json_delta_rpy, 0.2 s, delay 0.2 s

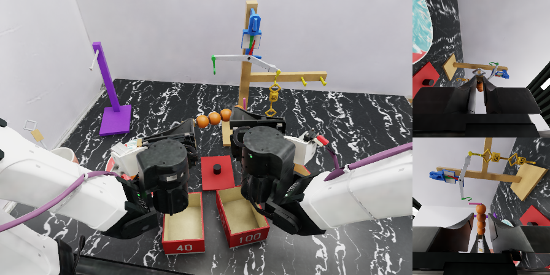R 339 18 195, 100 3 -3, -2 -12 -99, 38. L 309 131 185, 96 27 -4, 2 10 100, 15. Camera -106 12 552, 72 13 -68, 16 -99 -2

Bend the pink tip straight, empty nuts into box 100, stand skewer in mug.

{"right": {"position": {"x": 6.4, "y": -2.6, "z": 0.3}, "grip": 0.41}, "left": {"grip": 0.00}}
